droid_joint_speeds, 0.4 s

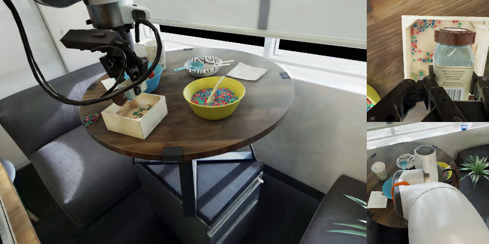R joints -4 -5 -5 -135 -1 131 -28, 486 -80 107, 0 0 -100, -33 94 0, 42. Camera 235 -583 379, 52 62 -60, 71 -70 -10

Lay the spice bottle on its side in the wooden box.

[-0.01, 0.15, 0.00, -0.08, 0.02, 0.23, -0.01, 0.98]
